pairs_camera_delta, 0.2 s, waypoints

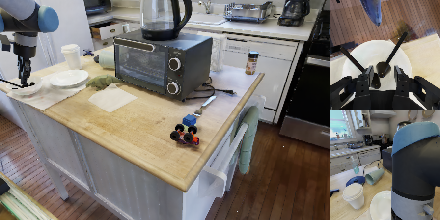R -599 -136 872, -38 81 45, -59 -59 56, 38. Camera 419, -2 -84 -55

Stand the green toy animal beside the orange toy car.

position x=+0 y=-23 z=-13 rotation rx=+0.3 ry=+0.0 rz=-0.1 grip=-1
